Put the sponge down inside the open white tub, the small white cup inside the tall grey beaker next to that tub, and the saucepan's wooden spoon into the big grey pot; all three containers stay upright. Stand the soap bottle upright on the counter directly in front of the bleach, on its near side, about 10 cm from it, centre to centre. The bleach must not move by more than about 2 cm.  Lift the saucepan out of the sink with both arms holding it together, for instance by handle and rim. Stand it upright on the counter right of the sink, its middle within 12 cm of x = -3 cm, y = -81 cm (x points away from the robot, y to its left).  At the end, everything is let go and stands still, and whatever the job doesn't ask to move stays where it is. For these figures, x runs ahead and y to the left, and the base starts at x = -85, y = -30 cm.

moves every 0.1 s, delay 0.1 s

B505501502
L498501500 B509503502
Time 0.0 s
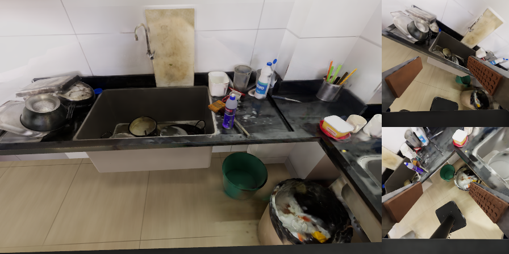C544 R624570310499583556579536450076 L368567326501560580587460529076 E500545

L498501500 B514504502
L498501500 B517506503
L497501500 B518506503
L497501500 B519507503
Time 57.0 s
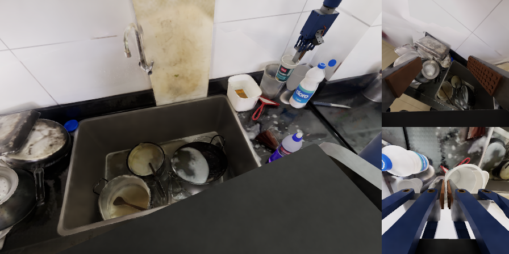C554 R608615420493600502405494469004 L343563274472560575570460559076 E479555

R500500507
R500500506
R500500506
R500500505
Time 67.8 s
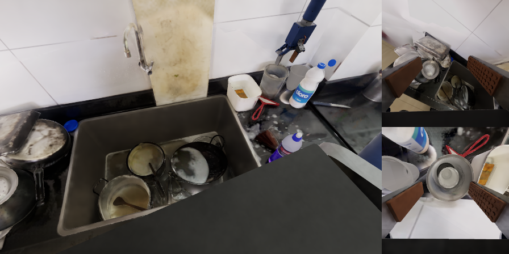C554 R607634438493600500406493467074 L343563274472560575570460559076 E479555

R486496479497500501500
R484494473496499501500
R482493468496499500500
R481492463496499500500
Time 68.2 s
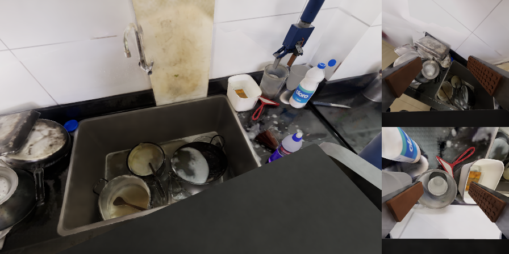C554 R600632426492599494406490467074 L343563274472560575570460559076 E479555

R482492459495499500500
R482492454495498499500
R482491449495498499500
R484491445496498498500
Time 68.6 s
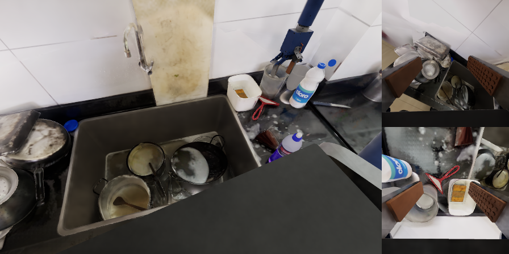C554 R592629406493599486407489466074 L343563274472560575570460559076 E479555

R486492445496498498500
R487492442496498498500
R489493441497498497500
R492494442497498496500
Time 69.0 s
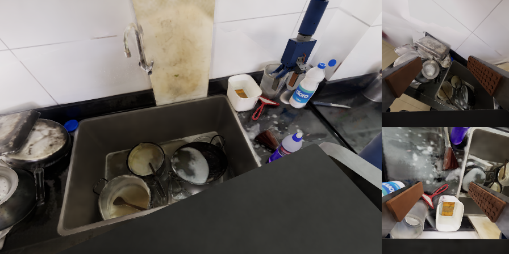C554 R587625380498598480407491464074 L343563274472560575570460559076 E479555

R494495442498498496500
R495497445499498497500
R498497450499498497500
R499498453499498496500
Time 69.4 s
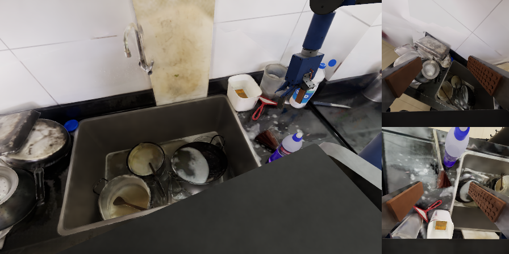C554 R586624359503597478408495462074 L343563274472560575570460559076 E479555

R499499459499499497500
R500499465500499498500
R501500472500499498500
R501500480
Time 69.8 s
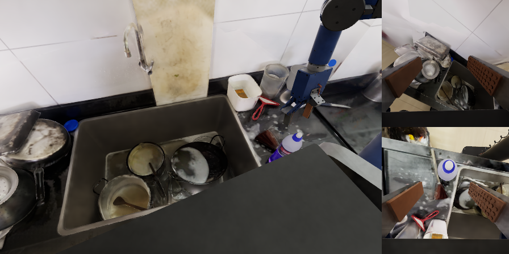C554 R586623342508597477408498460074 L343563274472560575570460559076 E479555

R501500489500499499500
R500500496
hold
hold
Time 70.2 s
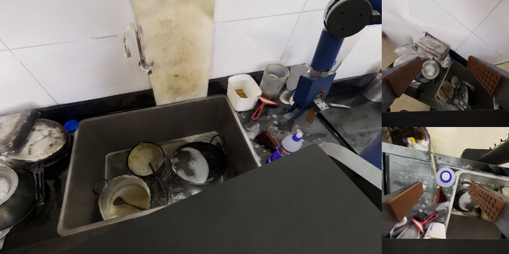C554 R587623338510597477408500460074 L343563274472560575570460559076 E479555

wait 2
R501506499
R501512497
R502514496
R502514496
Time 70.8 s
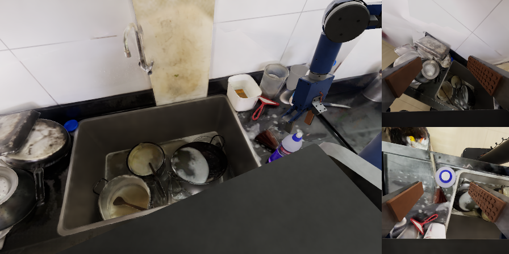C554 R587626338509597478408500460074 L343563274472560575570460559076 E479555

R502514496
R502514496
R502512496
R502512496
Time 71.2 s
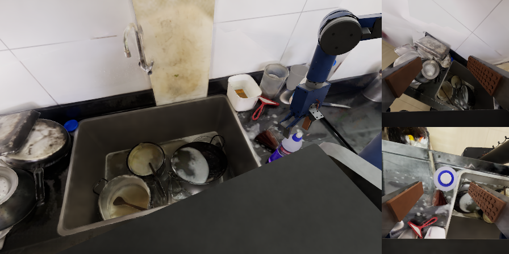C554 R587632336509597478408500460074 L343563274472560575570460559076 E479555

R502513496
R502514496
R502514496
R502514495
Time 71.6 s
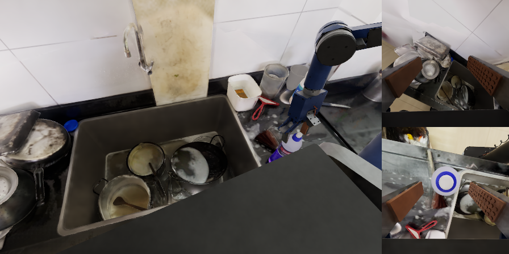C554 R588637335509597478408500460074 L343563274472560575570460559076 E479555

R502514496
R502512496
R501509497
R501507498
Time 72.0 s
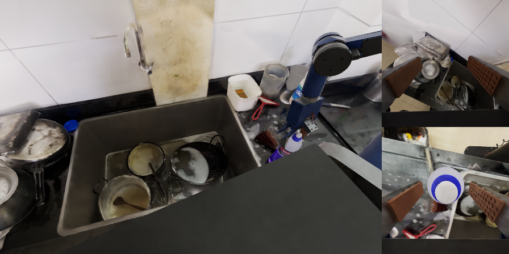C554 R588643334510597477408500460074 L343563274472560575570460559076 E479555

R501505498
R501504498
R500503499500501499460
R500501500500501499460
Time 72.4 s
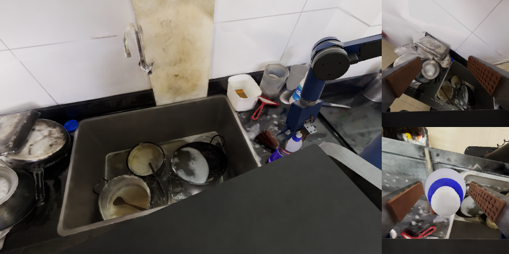C554 R588645333510597477408500460065 L343563274472560575570460559076 E479555

R500500500500500500460
R500500500500499500460
R500500500500499500460
R500500500500500500460
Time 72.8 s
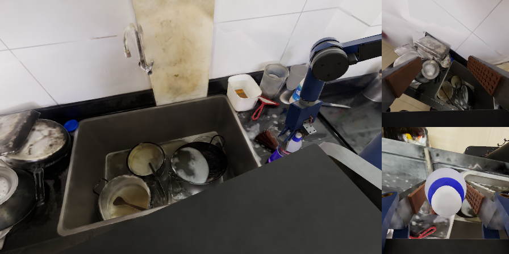C554 R588645333510597477408500460055 L343563274472560575570460559076 E479555

R500494500
R500489500
R500486501
R499486501
